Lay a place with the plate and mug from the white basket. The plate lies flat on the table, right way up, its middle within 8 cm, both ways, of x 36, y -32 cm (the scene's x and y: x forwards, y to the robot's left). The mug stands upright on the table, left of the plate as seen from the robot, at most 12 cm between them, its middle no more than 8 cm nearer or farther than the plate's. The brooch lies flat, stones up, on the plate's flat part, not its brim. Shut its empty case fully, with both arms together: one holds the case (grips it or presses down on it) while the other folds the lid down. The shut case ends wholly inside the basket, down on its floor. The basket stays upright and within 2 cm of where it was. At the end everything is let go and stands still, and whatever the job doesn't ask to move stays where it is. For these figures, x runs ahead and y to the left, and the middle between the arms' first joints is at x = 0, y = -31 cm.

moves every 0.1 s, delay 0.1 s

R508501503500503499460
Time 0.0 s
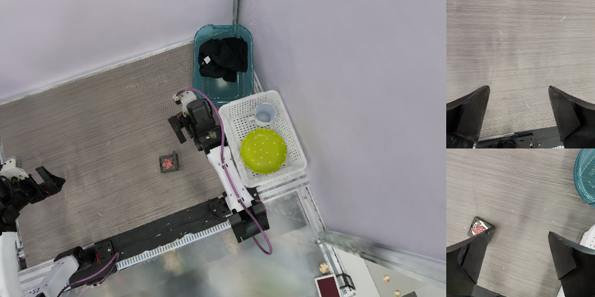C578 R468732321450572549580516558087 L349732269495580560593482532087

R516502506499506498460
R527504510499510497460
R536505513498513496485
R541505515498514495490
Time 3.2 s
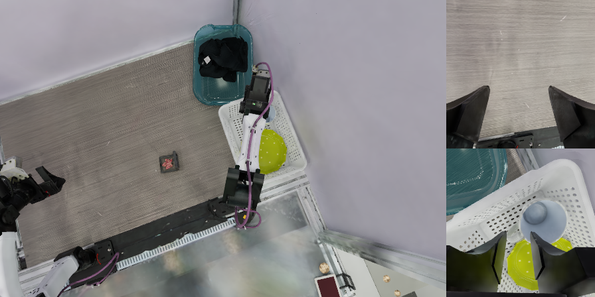C578 R531744342514585551598494483034 L349732269495580560593482532087

R507487512505503497500
R507487511505503498500
R506488510505502498500
R504492507503502499500
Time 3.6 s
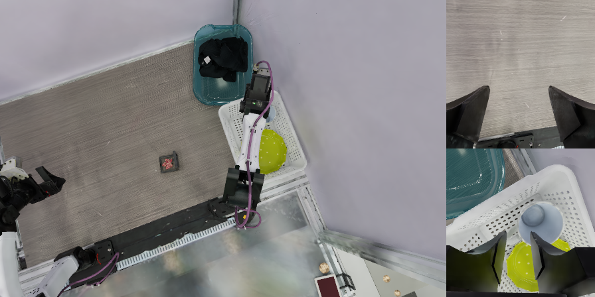C578 R532742344516583553598493481034 L349732269495580560593482532087

R502497503
hold
hold
hold
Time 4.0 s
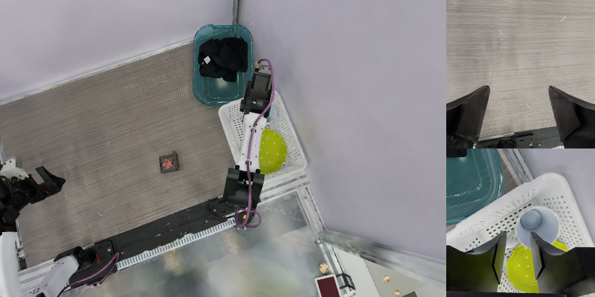C578 R533741346517582555598493480034 L349732269495580560593482532087

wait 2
R500512499
R500523499
R501533499
R500542496
R500541496
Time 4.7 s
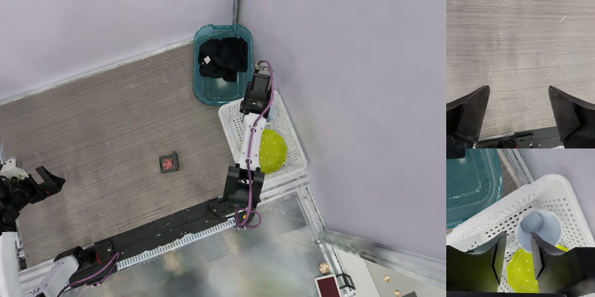C578 R534745346517582555598493479034 L349732269495580560593482532087

R500537498
R500533499
R500533499
R500525498
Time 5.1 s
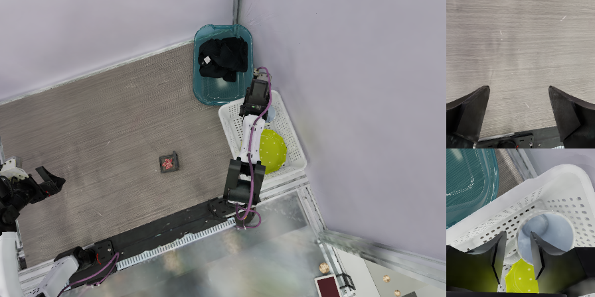C578 R534755346517582554598493479034 L349732269495580560593482532087

R499517497
R499510497500499500475
R499508496500499500475
R499510493499499500482
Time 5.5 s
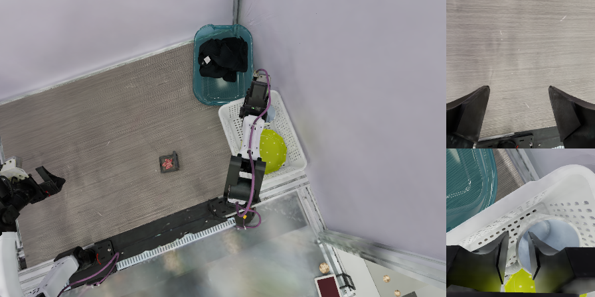C578 R534758347518581555597493479019 L349732269495580560593482532087

R497510493
R497509492
R498503496
hold
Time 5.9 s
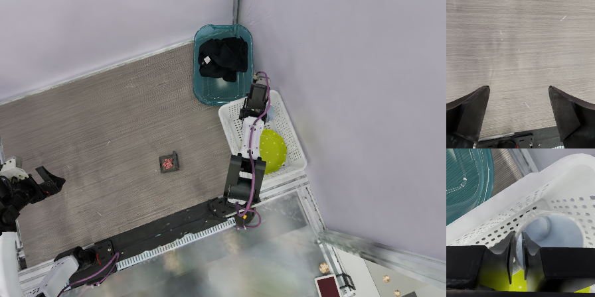C578 R534760345518582554597493479009 L349732269495580560593482532087

R499498500500499500490
R499498500500499500490
R499498500500499500494
R499499500500499500494
